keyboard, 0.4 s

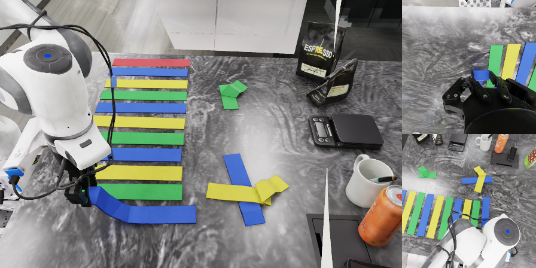R -242 620 445, -4 100 0, 2 0 100, 49. Camera 711, 1 70 72, 100 -1 0

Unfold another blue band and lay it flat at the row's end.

> a30 f35 x40
